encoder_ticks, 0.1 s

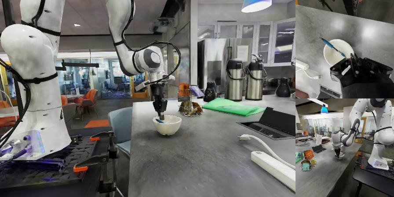R joints 14 16 6 -140 -30 150 36, 446 145 65, 4 -23 -97, -18 96 -23, 8. Camera 282 -565 276, 14 98 -16, 99 -15 -4
2211,2227,2122,461,1702,3754,2454,8

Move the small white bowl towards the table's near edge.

2213,2243,2115,467,1689,3764,2468,0
